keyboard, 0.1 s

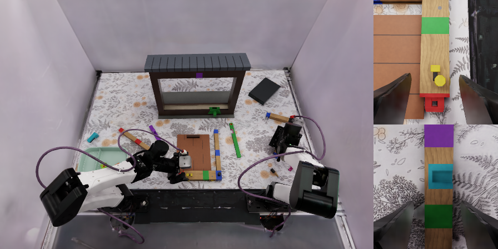R 426 926 445, 35 70 62, 87 0 -49, 56. L -18 884 295, 86 50 0, 0 0 -100, 58. Camera 949, -2 86 51, 100 2 0

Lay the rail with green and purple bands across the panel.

L> x1
